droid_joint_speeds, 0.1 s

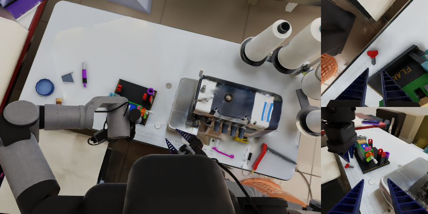R joints 2 -56 68 -127 69 31 -8, 227 -45 140, 70 62 -36, 69 -72 9, 50. L joints -67 49 -89 -111 60 70 -115, 266 139 57, -2 9 -100, 87 49 2, 27. Camera 145 -1 1159, 18 0 -98, 0 -100 0

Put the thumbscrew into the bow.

[0.00, 0.00, 0.00, 0.00, 0.00, 0.00, 0.00, 0.50, 0.08, 0.02, 0.00, -0.02, -0.15, -0.05, -0.16, 0.74]
